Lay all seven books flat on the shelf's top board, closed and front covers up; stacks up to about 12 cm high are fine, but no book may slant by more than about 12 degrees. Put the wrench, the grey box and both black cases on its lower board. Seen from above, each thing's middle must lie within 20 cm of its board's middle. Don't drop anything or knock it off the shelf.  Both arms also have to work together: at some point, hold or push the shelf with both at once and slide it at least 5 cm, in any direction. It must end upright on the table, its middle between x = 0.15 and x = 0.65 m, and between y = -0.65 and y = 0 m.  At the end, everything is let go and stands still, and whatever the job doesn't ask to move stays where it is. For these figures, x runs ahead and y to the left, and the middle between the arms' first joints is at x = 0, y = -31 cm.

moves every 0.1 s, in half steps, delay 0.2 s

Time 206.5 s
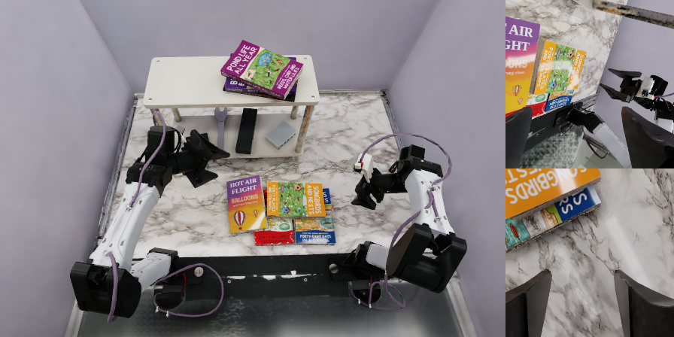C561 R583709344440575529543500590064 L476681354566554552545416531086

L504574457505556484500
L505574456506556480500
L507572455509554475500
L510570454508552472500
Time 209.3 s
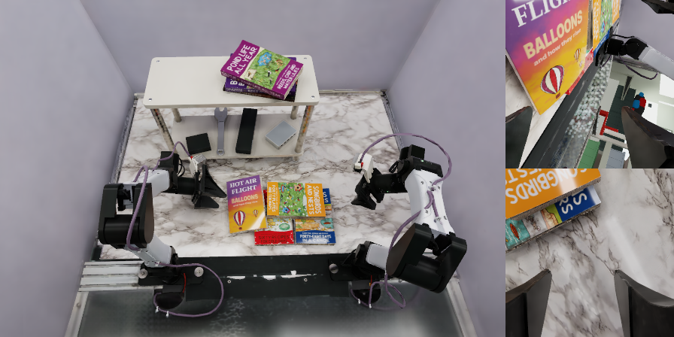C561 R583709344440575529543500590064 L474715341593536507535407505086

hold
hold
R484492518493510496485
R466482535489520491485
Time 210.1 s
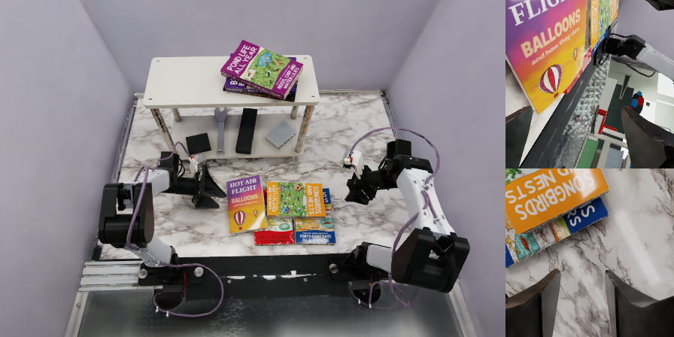C561 R576709345444579525546505589041 L475715340593535507535406505086

R451474562499548487484
R445476560500544488488
R434478562503546492487
R434482562503552492488
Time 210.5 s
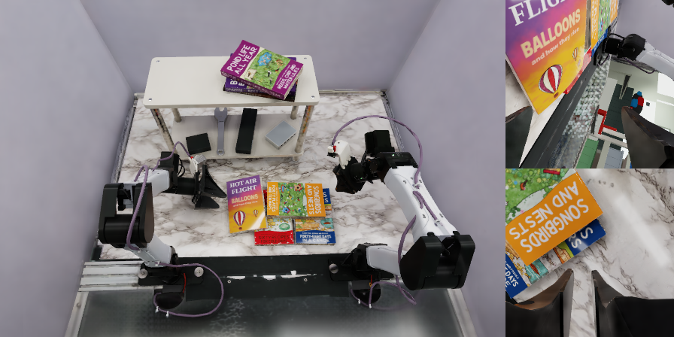C561 R567706349453584528559506581019 L475715340593535507535406505086

R426484560504550493492
R416484561508552495495
R415484560509554496500
R414486557511556498500
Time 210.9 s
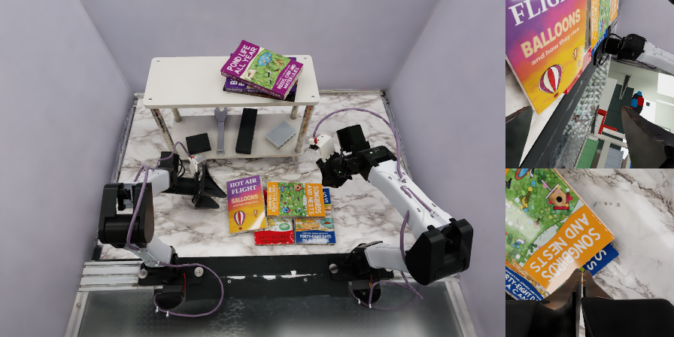C561 R556706352462588530571506570002 L475715340593535507535406505086

R411488555513556499500
R408492551514556500500
R409494549516554501500
R407498545519554500500
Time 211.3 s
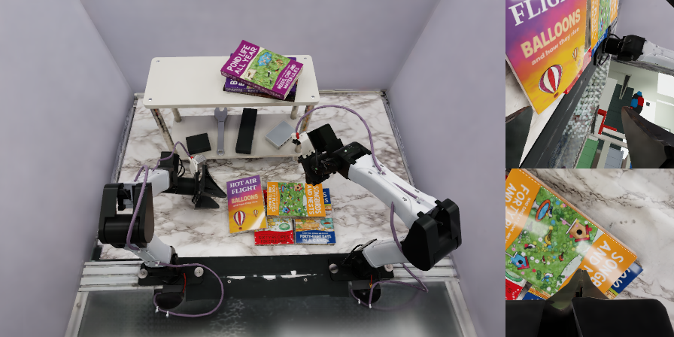C561 R543707354472590535583504556000 L475715340593535507535406505086

R406500544521556501500
R407500542522554502500
R406506540521554504500
R407512538523554505500
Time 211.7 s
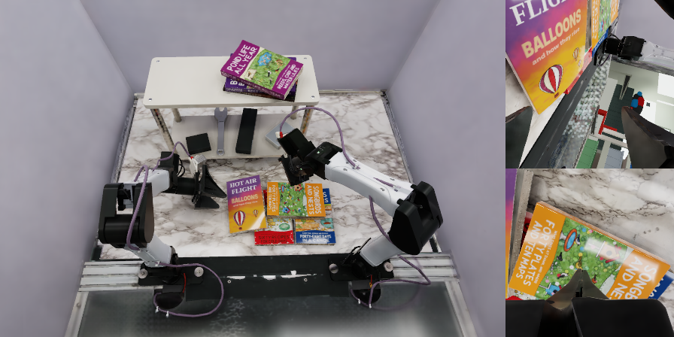C561 R529710355483590540592500539000 L475715340593535507535407506086

R413512537523552505500
R420524532523548505500
R433528531523542505500
R456520529521534504500
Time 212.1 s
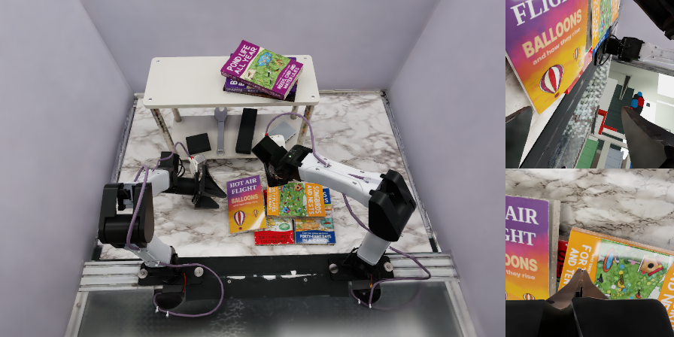C561 R516714356492589546598498521000 L474715340593536507535407506086

R469520530518524505500
R475518532519516507500
R478510531517512506500
R483514527517508504500
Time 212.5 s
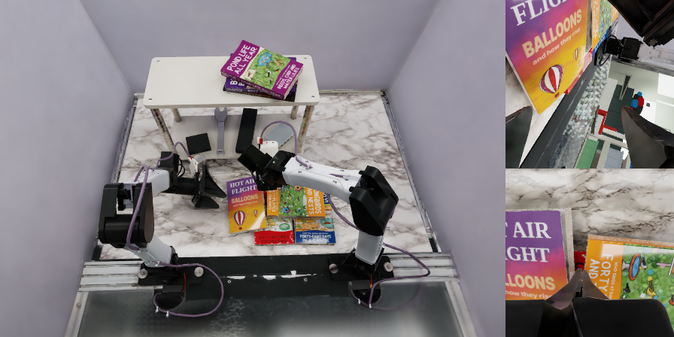C561 R511720356499588548600497508000 L474715340593536507535407506086

R489522521514506500500
R493528519513506499500
R494530517511504498500
R491528518511504498500
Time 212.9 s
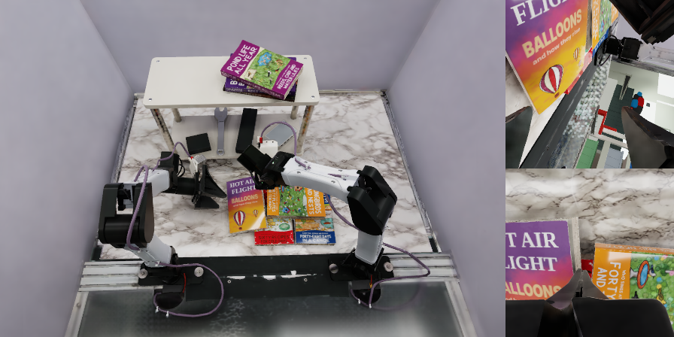C561 R510721358498586551600499506000 L474715340593536507535407506086

R491526518512504500500
R491524518512504500500
R494526517512504500500
R492520516512504500500
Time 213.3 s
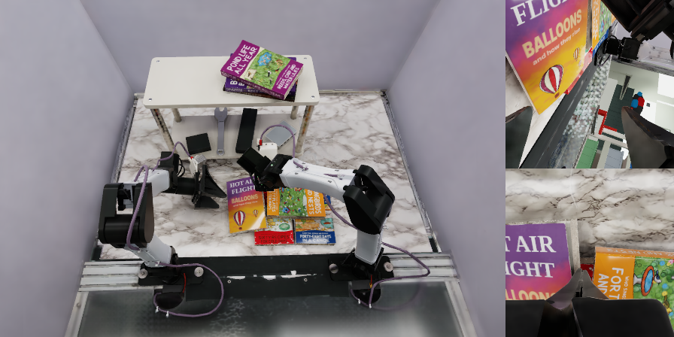C561 R510725358498586550600499506000 L474715340593536507535407506086

R492516516511504498500
R494512517511504498500
R494508517511504498500
R494506517512504500500
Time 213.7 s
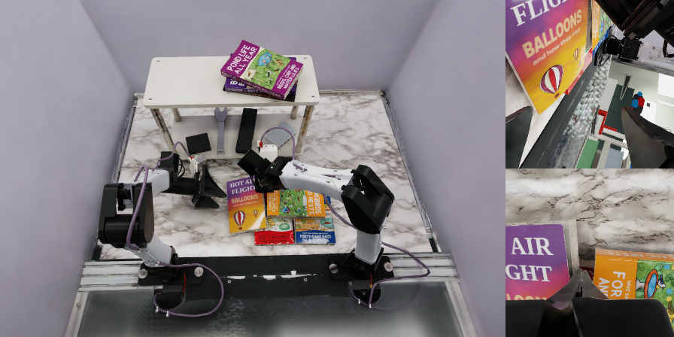C561 R510727358498586551600499506000 L474715340593536507535407506086

R494504517512504500500
R493504515510504499500
R496506510507502497500
R498504503
